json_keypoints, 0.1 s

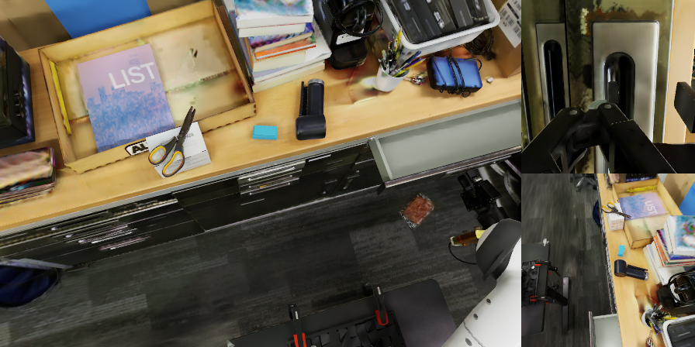R 459 -432 245, 98 18 -2, 2 0 100, 48. Camera 268 210 1340, 29 -6 -95, -23 -97 0
{"arm": {"points": [341.4, -453.9, 247.6, 458.7, -432.0, 211.1, 460.1, -432.3, 279.5]}}

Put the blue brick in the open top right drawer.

{"arm": {"points": [331.1, -445.3, 312.2, 447.8, -423.8, 274.0, 449.6, -420.3, 342.2]}}
